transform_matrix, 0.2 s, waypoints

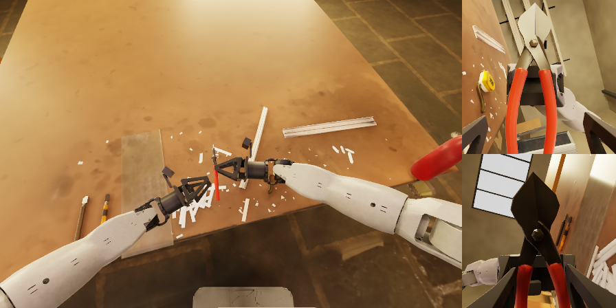R 501 101 158, 4 100 2, 29 1 -96, 44. L 459 140 149, 51 -85 13, -29 -2 96, 86. Base. Head 0 58. Camera 159 63 810, 52 0 -85, 0 -100 0
right matrix: 0.957 0.287 0.038 0.501 -0.043 0.009 0.999 0.101 0.287 -0.958 0.021 0.158; gripper: 0.044
left matrix: 0.813 -0.290 0.505 0.459 0.522 -0.024 -0.853 0.140 0.260 0.957 0.132 0.149; gripper: 0.086
base: 0.000 0.000 0.000
head: 0.000 1.007

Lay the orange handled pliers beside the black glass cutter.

right matrix: 0.956 0.289 0.039 0.503 -0.046 0.018 0.999 0.101 0.288 -0.957 0.031 0.162; gripper: 0.000
left matrix: 0.812 -0.291 0.506 0.461 0.521 -0.031 -0.853 0.133 0.264 0.956 0.126 0.149; gripper: 0.087
head: 0.000 1.009
